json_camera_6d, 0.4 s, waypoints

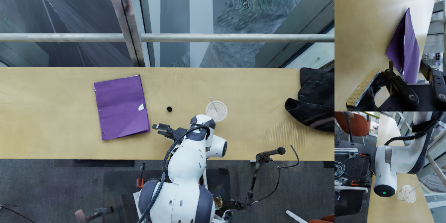R -47 84 1453, -83 -20 52, -39 -45 -80, 56. Camera 1513, 0 -17 -99
{"arm": {"position": [-0.047, 0.084, 1.453], "rotation": [-0.399, 0.867, -0.297, -0.394, -0.455, -0.799], "gripper": 0.056}}

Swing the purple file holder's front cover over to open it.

{"arm": {"position": [-0.106, 0.071, 1.487], "rotation": [-0.389, 0.870, -0.303, -0.397, -0.455, -0.797], "gripper": 0.040}}
